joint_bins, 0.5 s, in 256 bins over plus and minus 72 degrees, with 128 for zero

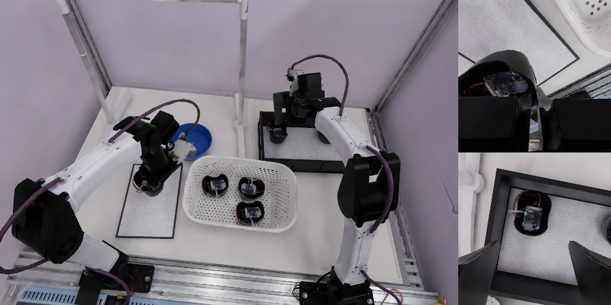R joints 15 117 102 -29 0 0, 524 -162 165, 69 18 -70, 26 -97 0, 78. L joints -22 85 71 -70 1 17, 227 221 144, 9 -8 -99, -64 -77 0, 4. Camera -128 1 874, 56 3 -83, 9 -100 3

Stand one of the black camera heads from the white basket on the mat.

128 128 128 128 128 128 226 132 130 108 149 130 135 0
